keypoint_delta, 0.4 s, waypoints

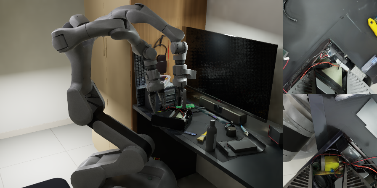R 108 738 1762, 19 96 -19, 92 -11 37, 57. L 236 703 1737, 6 99 -16, 31 -17 -93, 57. Camera 818, 0 34 94, 100 0 0

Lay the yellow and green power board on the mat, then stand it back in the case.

R497515502494501499503500502 L500500500501499496499500504
